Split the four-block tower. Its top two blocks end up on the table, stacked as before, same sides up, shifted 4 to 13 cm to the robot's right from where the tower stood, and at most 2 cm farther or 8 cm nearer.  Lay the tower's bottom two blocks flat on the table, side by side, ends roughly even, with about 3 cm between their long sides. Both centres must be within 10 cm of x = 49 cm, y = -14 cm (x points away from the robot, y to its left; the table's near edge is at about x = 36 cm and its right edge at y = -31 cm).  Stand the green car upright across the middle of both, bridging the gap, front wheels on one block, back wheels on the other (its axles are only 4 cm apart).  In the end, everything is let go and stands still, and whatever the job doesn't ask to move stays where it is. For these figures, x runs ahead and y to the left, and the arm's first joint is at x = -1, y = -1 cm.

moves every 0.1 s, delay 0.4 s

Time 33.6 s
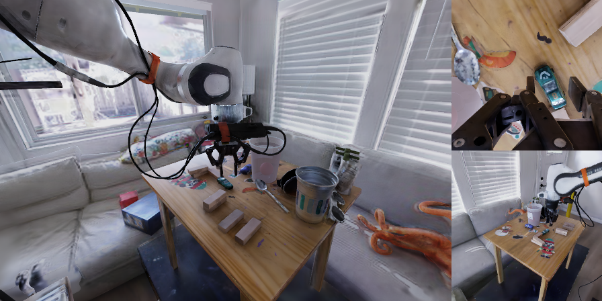C523 R498577380500600501403500475042e414483297

R500501504498492500500
R501501502498495500500
R501501501499497500500
hold
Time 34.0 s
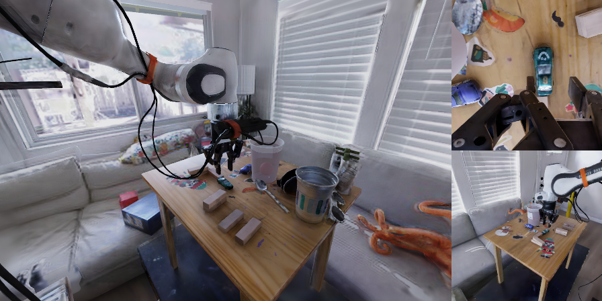C523 R495577384500600501416500445042e415483299

hold
hold
hold
R502500498
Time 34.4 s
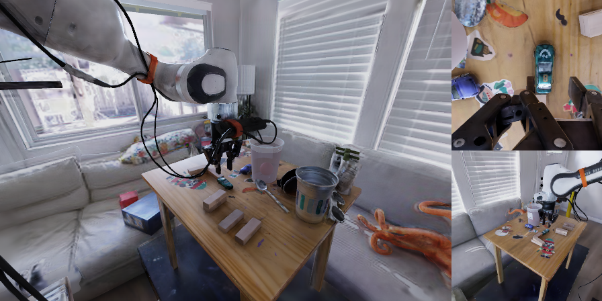C523 R495577385499600501418500442042e415483299

R502500498
R502500498
hold
hold
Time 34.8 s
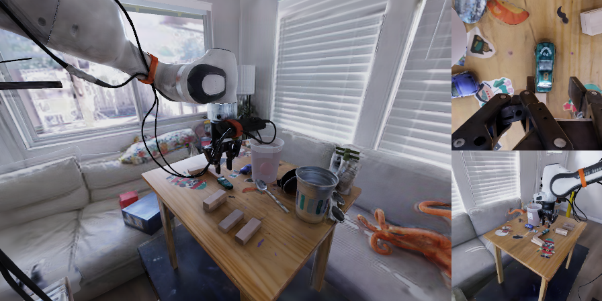C523 R495577385499600500419499442042e415483300

hold
hold
R500510500500500500508
R500517500500499500508
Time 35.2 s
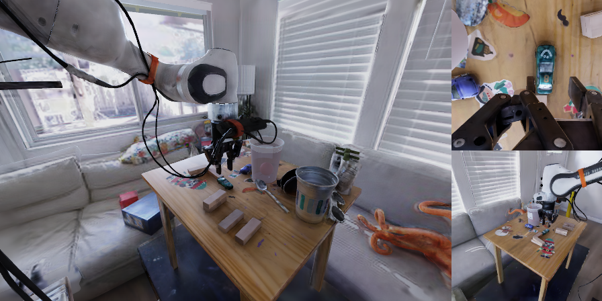C523 R496577385500600500419500442042e416484300

R501520500500499500505
R501522500
R501521501
R501519500
R501516500
R501514500
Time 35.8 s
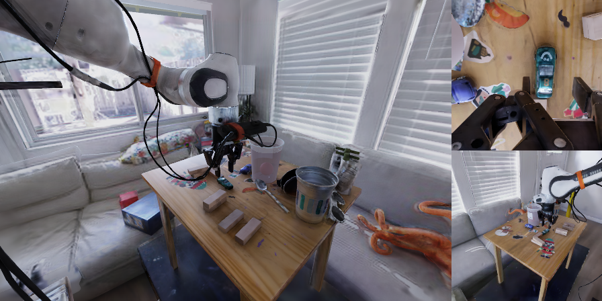C523 R496581385498600499419498441050e417484301

R501513500
R501513499
R501512499
R501509499
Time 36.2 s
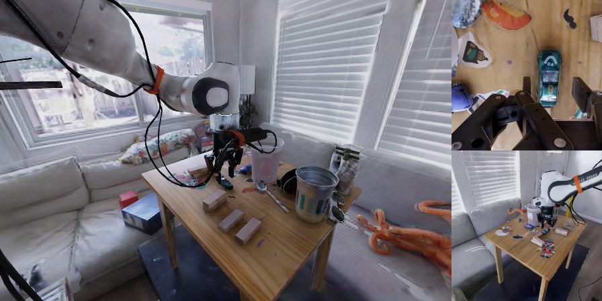C523 R496586385498600498419497441049e418485302

R500506499
R500504500
R500503500
R499502499
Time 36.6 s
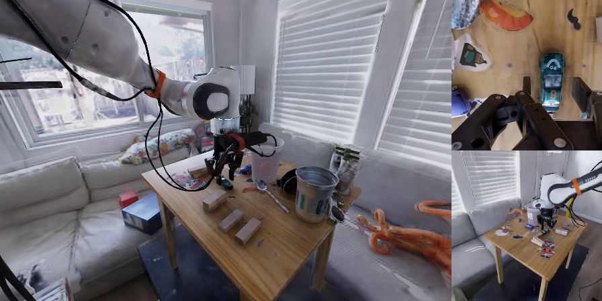C523 R496588385498600498419497441049e419485303

R499501498
R498499498
R498498498
R499497498
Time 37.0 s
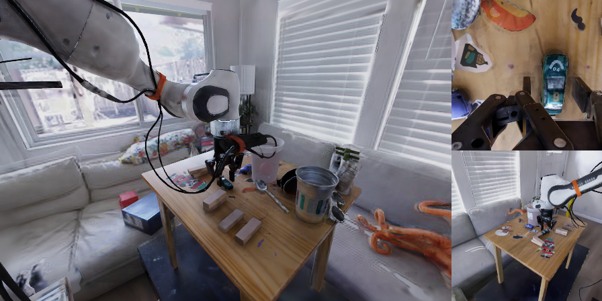C523 R496589385499600499419499441049e419485303

R499497498
R500498499
hold
hold
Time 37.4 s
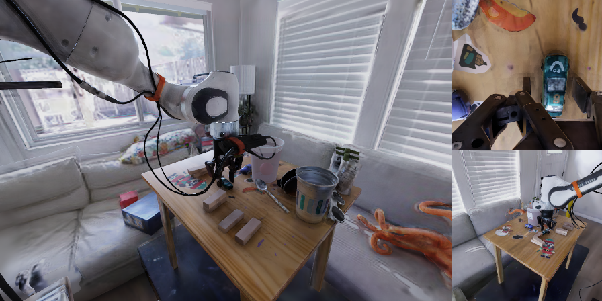C523 R496590385499600500419499441049e418485302

hold
hold
R500501500500500500460
R501501500500500500460
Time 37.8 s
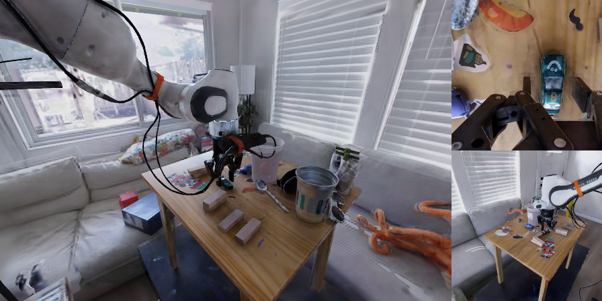C523 R496589385500600500419500441049e418485302

R501501500500500500460
R501500500500500500464
R500501500500500500474
R500501501500500500475
R500489500500500500475
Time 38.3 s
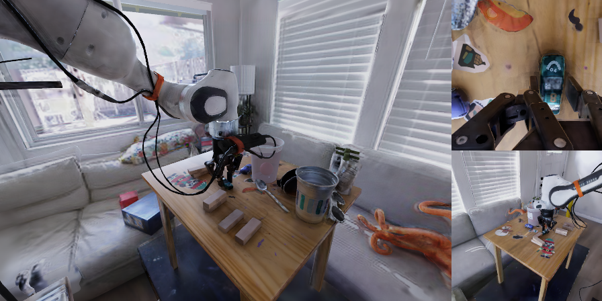C523 R496589385500600500419500441026e418485302

R500478498
R503470487500498500490
R504464475499496500490
R505471462499495501490
R505480454499494501490
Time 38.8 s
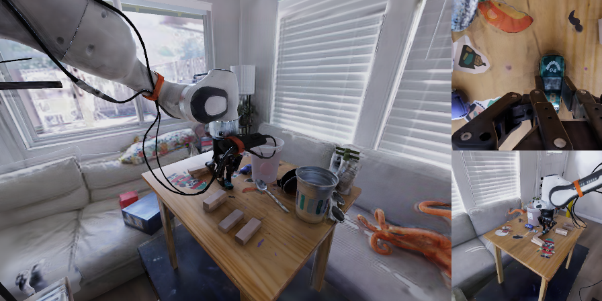C523 R496588384500600500419500441025e417484301

R503489452499494501490
R501495451499494502490
R500497451499494502490
R499497453500494501490
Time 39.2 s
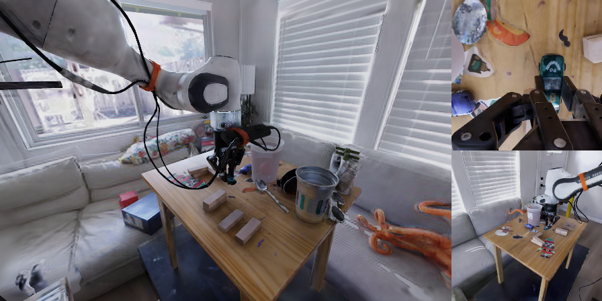C523 R500580377501600500422501437025e414483297

R499497453500494501490
R500496452500494501490
R501496455500494500490
R501498458500494500490
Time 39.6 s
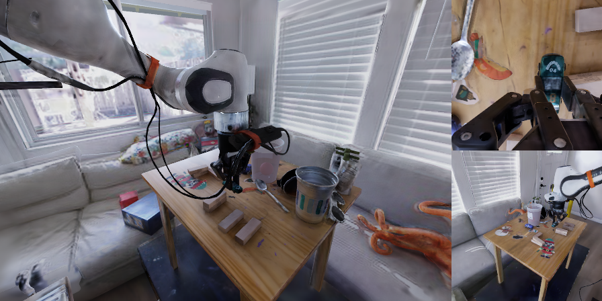C523 R502580362500600499426500433025e411481292

R501500464500495500490
R500502470501496500490
R500502476501496499490
R500501482501497499490
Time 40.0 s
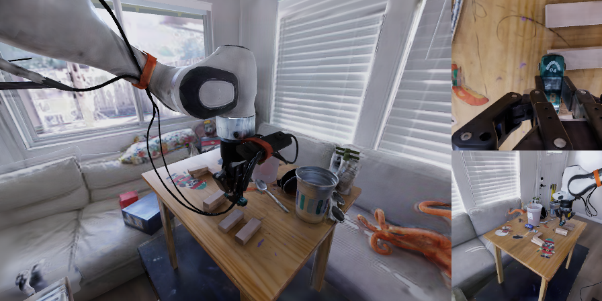C523 R504580348500600499430499428025e407480287

R500503488
R500504492
R500506495
R500506495
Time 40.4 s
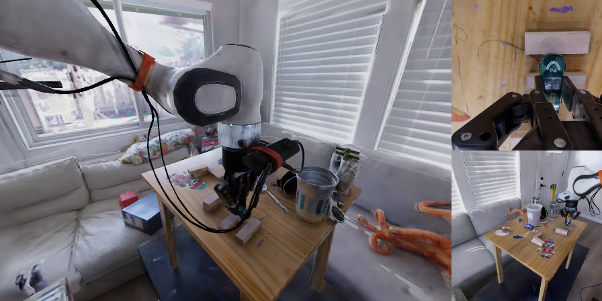C523 R505581340499600499433499426025e405480284

R501507495
R501507495
R502504496
R502502498
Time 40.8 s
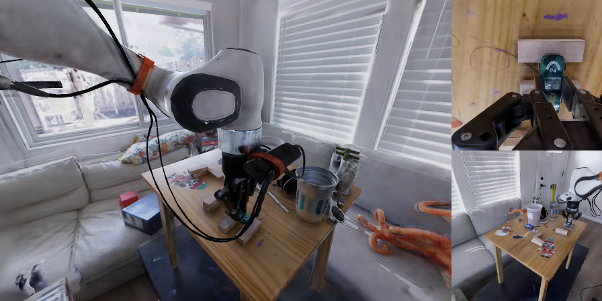C523 R505583338499600500434499425025e405479284

R502500499
R502499499
R502499499
R502498499
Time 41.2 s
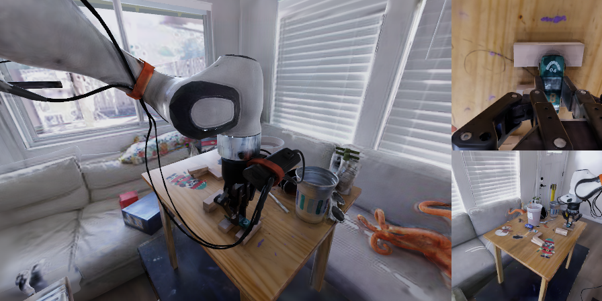C523 R504585337499600500434499425025e405479284

R502499499
hold
hold
hold
hold
